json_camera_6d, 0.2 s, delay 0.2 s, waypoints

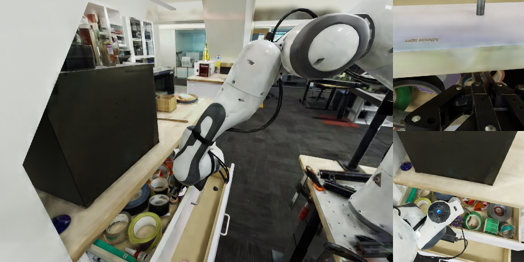R -93 285 706, -28 86 43, -36 33 -87, 9. Camera 469, 3 -89 -45
{"arm": {"position": [-0.093, 0.285, 0.706], "rotation": [0.892, 0.398, -0.215, -0.357, 0.328, -0.875], "gripper": 0.009}}

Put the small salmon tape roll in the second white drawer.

{"arm": {"position": [-0.063, 0.210, 0.663], "rotation": [0.894, 0.394, -0.212, -0.354, 0.331, -0.875], "gripper": 0.000}}
